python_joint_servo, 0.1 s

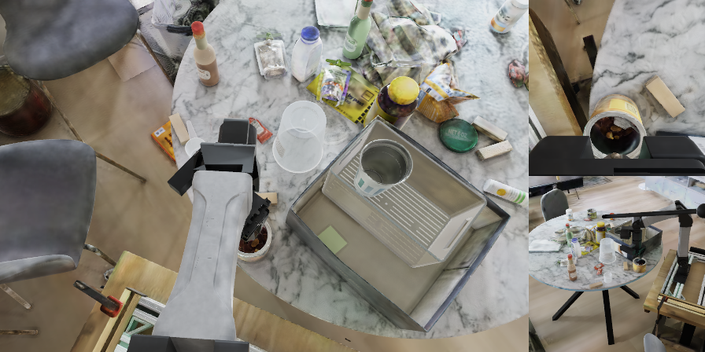R joints 19 96 73 -68 -3 -55, 259 62 95, -4 3 -100, 96 -27 -4, 12. Camera 143 -5 749, 32 14 -94, 39 -92 0
arm.servo_j([0.340, 1.674, 1.274, -1.194, -0.047, -0.961])
arm.gripper.move(0.012)

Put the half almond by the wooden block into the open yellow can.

arm.servo_j([0.354, 1.620, 1.261, -1.191, -0.058, -0.940])
arm.gripper.move(0.007)
